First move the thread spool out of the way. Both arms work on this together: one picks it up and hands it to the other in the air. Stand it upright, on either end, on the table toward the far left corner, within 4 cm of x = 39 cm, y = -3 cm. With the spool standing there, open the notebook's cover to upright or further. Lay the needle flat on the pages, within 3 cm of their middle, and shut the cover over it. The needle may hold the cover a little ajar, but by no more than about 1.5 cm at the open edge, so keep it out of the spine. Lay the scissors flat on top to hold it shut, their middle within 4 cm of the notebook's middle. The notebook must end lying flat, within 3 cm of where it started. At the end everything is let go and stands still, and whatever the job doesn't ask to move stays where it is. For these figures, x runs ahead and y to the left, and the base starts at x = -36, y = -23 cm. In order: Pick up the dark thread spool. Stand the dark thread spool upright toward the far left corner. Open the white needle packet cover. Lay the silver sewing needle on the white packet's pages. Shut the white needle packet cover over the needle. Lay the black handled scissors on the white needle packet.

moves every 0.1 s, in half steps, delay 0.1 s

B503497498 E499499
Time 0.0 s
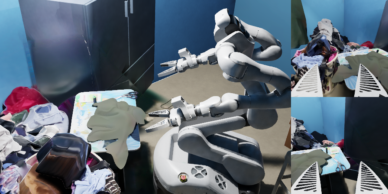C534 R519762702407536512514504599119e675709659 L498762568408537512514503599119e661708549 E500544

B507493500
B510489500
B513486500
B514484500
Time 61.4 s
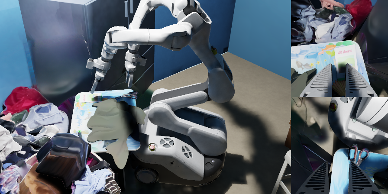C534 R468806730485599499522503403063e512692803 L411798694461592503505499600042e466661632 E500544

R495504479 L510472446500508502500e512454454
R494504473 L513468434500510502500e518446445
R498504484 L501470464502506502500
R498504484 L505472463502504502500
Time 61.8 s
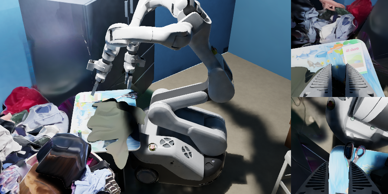C534 R466806725485599499522503403063e508693800 L413794683461592505510499599042e468654623 E500544

R495506479500502500500e475490481 L512472446500508502500
R494506473e471488478 L515468435500508502500e529454445
R493502483 L507476463e521462475
R495502482 L501470467502506502500
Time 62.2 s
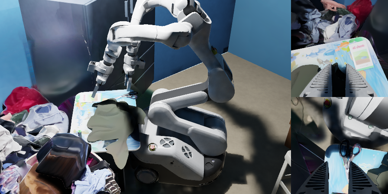C534 R466806721485599499522502402063e504692797 L417790672461592507514499599042e472649613 E500544

R495504480 L507472452500508502500
R493504481 L509470448500506502500
R496504484 L507474463502506502500
R499504492e486488488 L503482481
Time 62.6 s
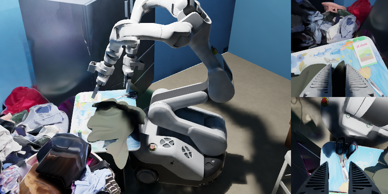C534 R465807717485599499522502402063e501692794 L419786663460591509520499598042e477644606 E500544

R499504494e486484488 L502486484e515480492
R495500493 L503488479500502500500e515480492
R495500493500502502500 L500482484500504502500
R497502496 L502486486
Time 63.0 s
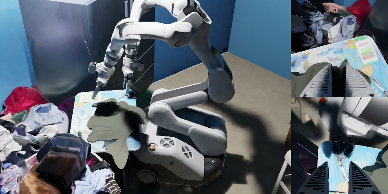C534 R464807715485599499521502402063e499690792 L420784659460591510521499598042e480641602 E500544

R500504498 L502490488
R502504500e488486490 L503492490
R500504500e488484490 L503492492500502500500
R494500499 L501492492
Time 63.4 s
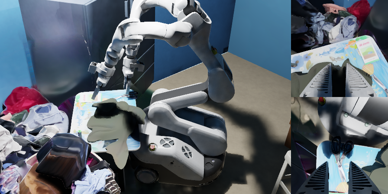C534 R464807714485599499521502402063e498690792 L420783657460591510522499598042e482640600 E500544

R496502499 L501492492
L501494492500502500500
L501496496
hold
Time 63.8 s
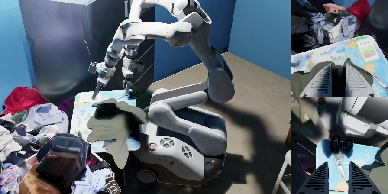C534 R464807713484599499521503402063e497689791 L421782655460591510523499597042e483640598 E500544

hold
hold
hold
hold
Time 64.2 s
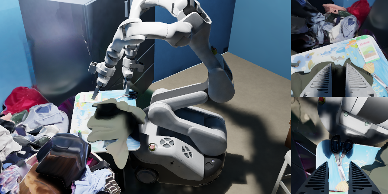C534 R464807714485599499521503402063e497689790 L421782655460591510523499597042e483639598 E500544

hold
R502524500
R502548498502500498500
R506544497
R506530497
R504520499
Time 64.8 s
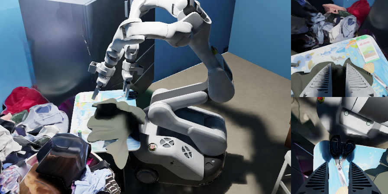C534 R464814713485599500520503402063e497692789 L421782655460591510523499597042e483639598 E500544

R504514499
R502510500
R502508500
R502506500500500500495
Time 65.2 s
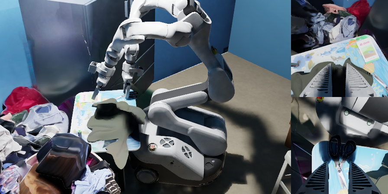C534 R464816713485599500520503402063e497693788 L421782655460591510523499597042e483639598 E500544

R502504500500500500495
R502502500500500500494
R502502500500500500494
R502504500500500500494
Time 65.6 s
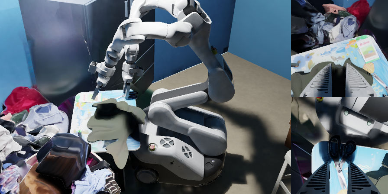C534 R464816713485599500520503402053e497693788 L421782655460591510523499597042e483639598 E500544

R502502502500500500494
R502500502500500500494
R500500500500500500494
R500500500500500500494
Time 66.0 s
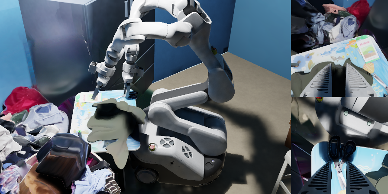C534 R464816713486599500520503402044e497694788 L421782655460591510523499597042e483639598 E500544

R500500500500500500494
R500500500500500500494
R500500500500500500494
R500500500500500500494
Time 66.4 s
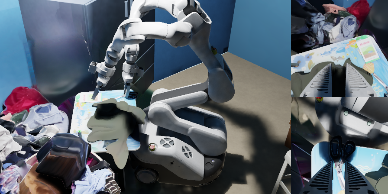C534 R464816713486599500520503402035e497694788 L421782655460591510523499597042e483639598 E500544

R500500500500500500494
R500500500500500500495
R500500500500500500495
R500486500500500500507
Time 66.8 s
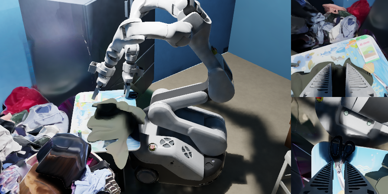C534 R464816713486599500520503402034e497693789 L421782655460591510523499597042e483639598 E500544

R500474500
R494452499
R488434498
R459450496500508502500
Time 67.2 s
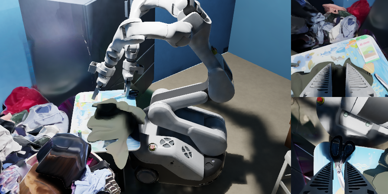C534 R464809713486599500520503402034e496691789 L421782655460591510523499597042e483639598 E500544

R433470495501516504500
R441484496501514504500
R439490495498516502500
R430492492498520502500
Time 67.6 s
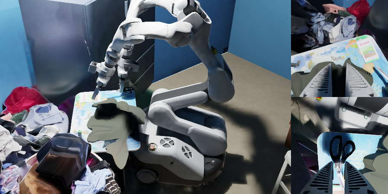C534 R453805714485599502509504400034e494689786 L421782655460591510523499597042e483639598 E500544

R426496488500520502500
R428498488500520502500
R426496490498520502500
R428496490498520502500e478500459
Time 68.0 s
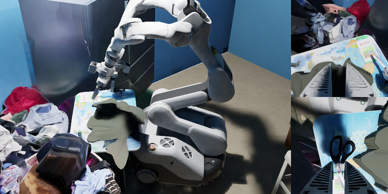C534 R438805713483599505494504400034e490690779 L421782655460591510523499597042e483639598 E500544

R428498488500520502500e477500455
R426496488500520502500
R426496488498520502500
R436506489498518502500
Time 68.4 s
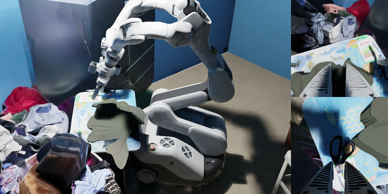C534 R422804712482598507478503402034e487692771 L421782655460591510523499597042e483639598 E500544

R450516489500516500500
R462518487500514500500
R472514486498510500500
R484510488498506498500
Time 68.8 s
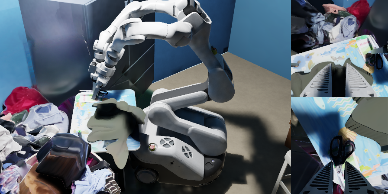C534 R413808712482598510468504405034e485696763 L421782655460591510523499597042e483639598 E500544

R490512487498504498500
R494514487
R496514486498502500500
R496512488
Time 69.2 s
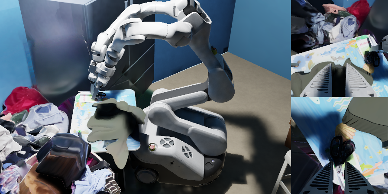C534 R412810711483598510466504406034e485698759 L421782655460591510523499597042e483639598 E500544

R495510491498502500500e496498488
R493510495e496496488
R489504495498502502500
R491500493
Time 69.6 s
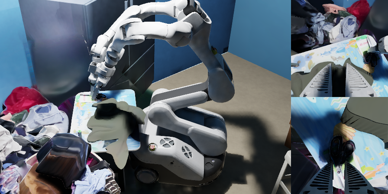C534 R411813711483598510465503407034e485699757 L421782655460591510523499597042e483639598 E500544

R497502496
R499504496
R499504496
R499502496
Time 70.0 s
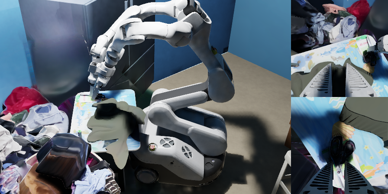C534 R410813710482598510464503407034e485699757 L421782655460591510523499597042e483639598 E500544

hold
hold
hold
hold
R502500498500500498526
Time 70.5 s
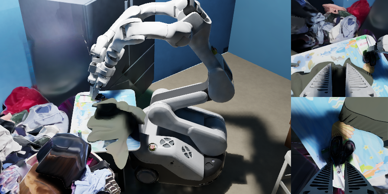C534 R410813710482598509464502407034e485699757 L421782655460591510523499597042e483639598 E500544

R502500500500500498526
R502502500500500500515
hold
hold
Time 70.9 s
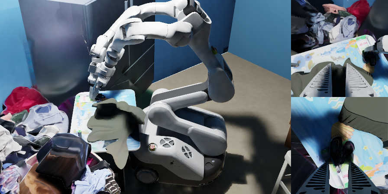C534 R410813710483598509464502407059e485699757 L421782655460591510523499597042e483639598 E500544

hold
hold
R500474502
R502448502
R520420501
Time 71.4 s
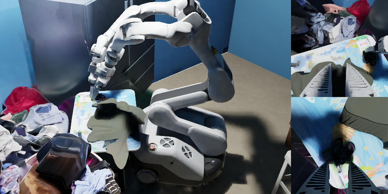C534 R412810710483598510464503407059e485696760 L421782655460591510523499597042e483639598 E500544

R538406501
R543412504
R539422505
R520452501
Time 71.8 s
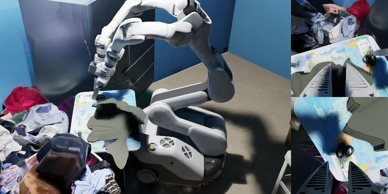C534 R422795711483598510464503407059e485687768 L421782655460591510523499597042e483639598 E500544

R500478498e498474502
R495490497e497482494
R493492497
R495494497
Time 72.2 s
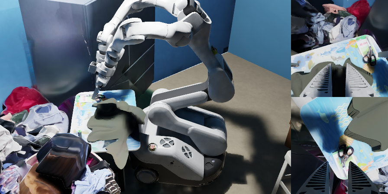C534 R422793711483598510464503407059e485683770 L421782655460591510523499597042e483639598 E500544

R497494496
R497496496
hold
hold
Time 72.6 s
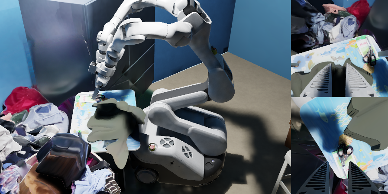C534 R422793711483598510464503407059e485682770 L421782655460591510523499597042e483639598 E500544

hold
hold
hold
hold
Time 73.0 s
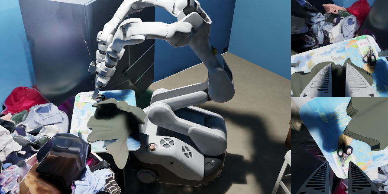C534 R422792711483598509464503407059e485682770 L421782655460591510523499597042e483639598 E500544

hold
hold
hold
hold
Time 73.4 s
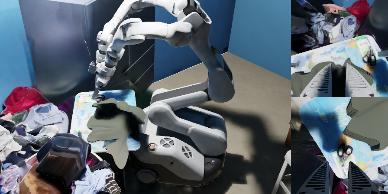C534 R422792711483598509464503407059e485682770 L421782655460591510523499597042e483639598 E500544

hold
hold
hold
hold
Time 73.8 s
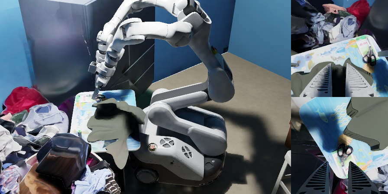C534 R422792711483598509464503407059e485682770 L421782655460591510523499597042e483639598 E500544

done
